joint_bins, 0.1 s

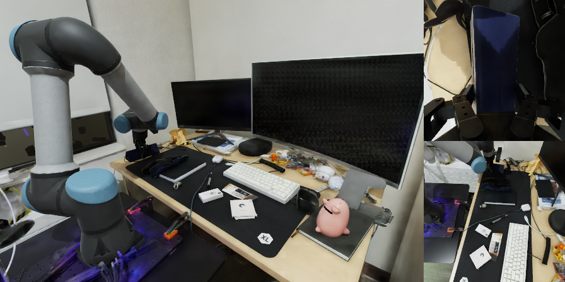R joints -163 -75 122 -148 -75 36, 435 341 82, 9 30 -95, -28 -91 -31, 58. Camera -249 -547 506, 80 50 -34, 51 -86 -6

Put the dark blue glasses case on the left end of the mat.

128 138 131 116 128 128 54
